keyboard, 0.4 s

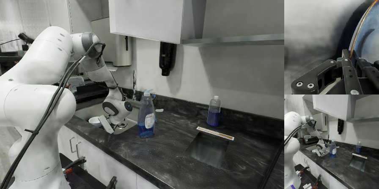R -286 540 953, -59 69 42, -56 -73 39, 9. Camera 558, 0 27 96, 100 -1 0

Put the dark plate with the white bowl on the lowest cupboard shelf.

> x9
